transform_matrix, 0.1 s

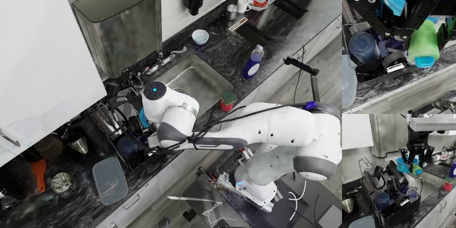R 372 267 388, -1 0 -100, -43 -90 1, 40. Camera 46 510 1354, 34 -32 -89, -68 -73 0
matrix: 0.903 -0.429 -0.012 0.372 -0.429 -0.903 -0.003 0.267 -0.010 0.008 -1.000 0.388; gripper: 0.040

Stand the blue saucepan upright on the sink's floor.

matrix: 0.872 -0.490 0.000 0.371 -0.490 -0.872 0.000 0.189 0.000 -0.001 -1.000 0.375; gripper: 0.000
